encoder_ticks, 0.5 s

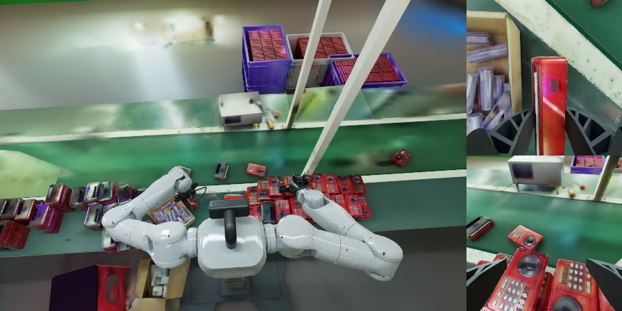R joints -7 21 -30 -133 73 7 -11, 353 -303 212, 77 24 -59, 27 -96 -4, 89. L joints 46 -31 -22 -108 -151 3 78, 337 228 83, 1 -1 -100, 64 -77 1, 36. Camera -190 -9 1378, 52 -2 -85, -6 -100 -2
1963,2292,1702,535,2878,2131,1928,89,2571,1691,1800,819,325,2081,2937,36

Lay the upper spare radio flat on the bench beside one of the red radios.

1963,2292,1702,535,2878,2131,1928,89,2673,1707,1774,712,355,1802,2758,20
